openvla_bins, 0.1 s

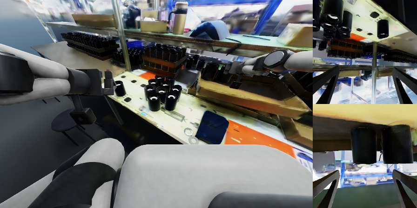R 491 -206 553, 33 -17 93, -92 -27 28, 89. L -193 -65 308, -1 -13 99, -100 2 -1, 89. Base. Camera 537, -1 -69 -72

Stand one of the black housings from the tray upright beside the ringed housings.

133 122 134 131 130 127 255 128 128 128 128 128 128 252 128 128 128
